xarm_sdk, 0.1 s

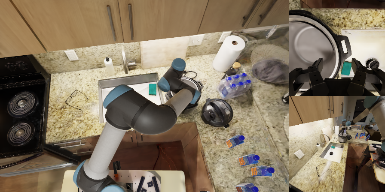R 644 -323 400, 0 0 -100, -15 99 0, 59. Camera 39 -131 1501, 45 0 -89, -1 -100 0
arm.set_servo_cartesian([643.9, -322.7, 399.7, -180.0, 0.1, -171.6])
arm.set_gripper_position(594)

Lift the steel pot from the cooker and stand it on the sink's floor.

arm.set_servo_cartesian([643.4, -322.3, 390.0, -180.0, 0.1, -171.7])
arm.set_gripper_position(355)
